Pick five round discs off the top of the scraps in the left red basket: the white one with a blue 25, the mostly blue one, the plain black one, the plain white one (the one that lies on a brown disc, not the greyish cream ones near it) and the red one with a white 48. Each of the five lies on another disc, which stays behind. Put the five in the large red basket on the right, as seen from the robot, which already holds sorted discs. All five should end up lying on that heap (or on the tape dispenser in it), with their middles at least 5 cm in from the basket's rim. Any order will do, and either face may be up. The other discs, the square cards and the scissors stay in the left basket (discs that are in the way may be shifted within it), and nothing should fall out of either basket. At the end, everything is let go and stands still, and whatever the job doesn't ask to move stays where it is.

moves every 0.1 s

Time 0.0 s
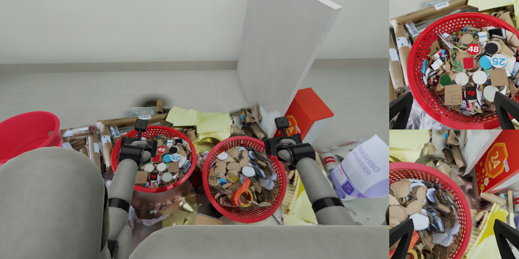C545 R587649385512565575597478503089e575596267 L441652383485567572598522499088e454597267

B502502494
L499498502 B504505488
L499497502 B506507484
L499498501 B508509481
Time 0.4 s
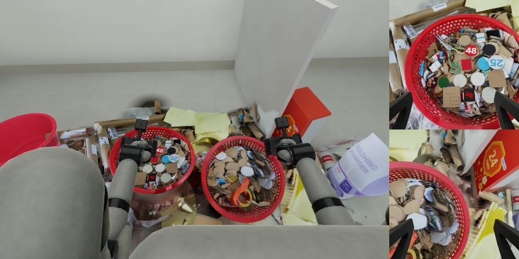C546 R585656382512565575597478503089e573604265 L439659381486567572598522499089e452604264

L499498501 B508509481
L499498501 B508509481
B508509481
B508509481
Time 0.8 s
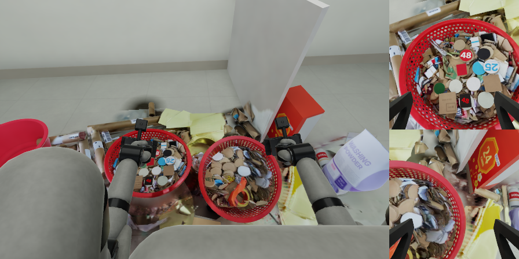C545 R586655385513565575597478503089e574603268 L440658384486567572598522499089e453603267

B509509481
B509509481
B509509481
B508510481
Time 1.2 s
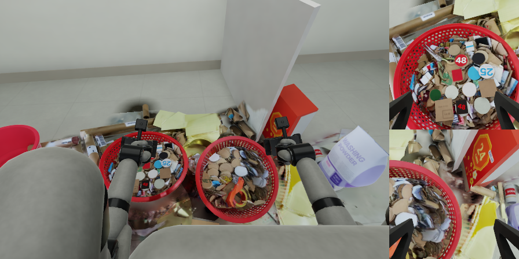C546 R591654381513565575597478502089e578601264 L444657381486567573598522498089e457602265

B508510481
B508510481
B508509481
B508509481
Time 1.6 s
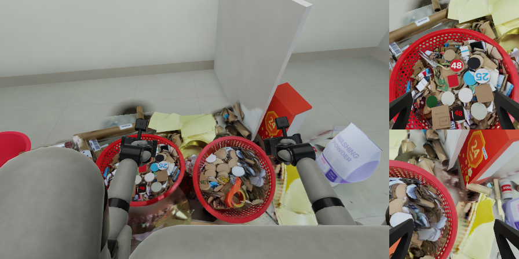C545 R594655386513565575597478502089e581603269 L448658386486567573598522498089e460603269

B508509481
B508509481
B508510481
B508509481
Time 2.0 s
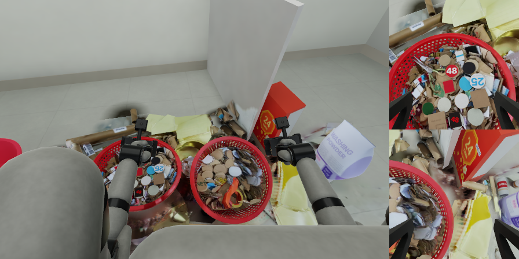C546 R588657382513565575597478503089e576605265 L442660381486567573598522499089e455605265

B508509481
B508509481
B508510481
B508510481
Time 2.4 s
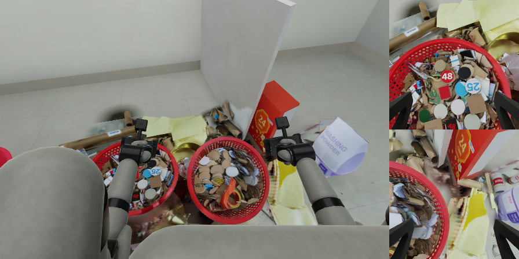C546 R591654383514565575597478501089e578602266 L445657384487567573598522497089e457602267

B508510481
B508509481
B508509481
B508509481
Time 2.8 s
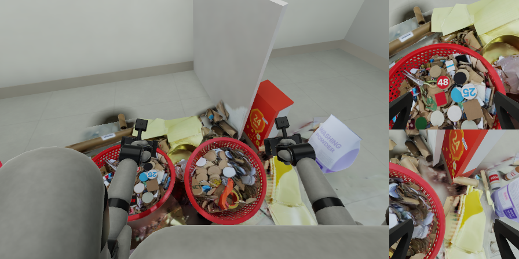C546 R588654380514565575597478502089e574602263 L442657381487567573598522497089e453603264

B508509481
B508510481
B508510481
B508510481
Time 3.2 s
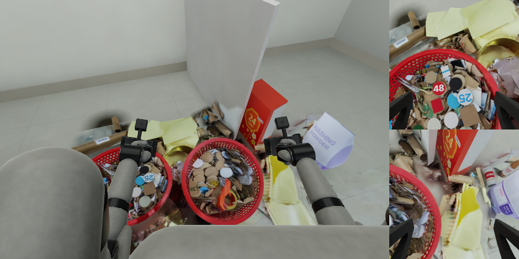C545 R587654385513565575597478503089e575602267 L441657384486567573598522498089e454602267

B508509481
B508509481
B508509481
B508509481
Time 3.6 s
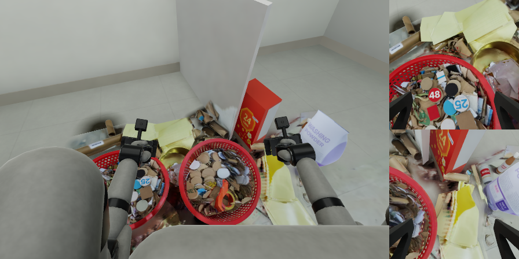C546 R586657382513565575597478502089e574605265 L440660381486567573598522498089e453605265

B508510481
B508510481
B508510481
B508510481
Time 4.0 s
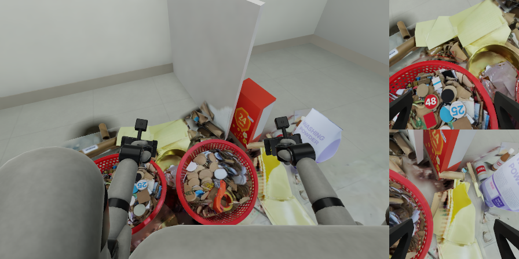C546 R587655385514565575597478502089e574603268 L441658386487567573598522497089e453603270

B508509481
B508509481
B508509481
B508509481
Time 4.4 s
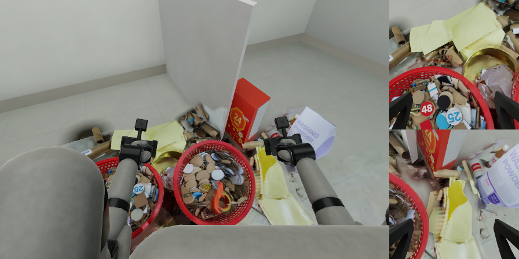C546 R588662380513565575597478502089e575609263 L442664381486567573598522498089e454610264

B508510481
B508510481
B508510481
B507509481
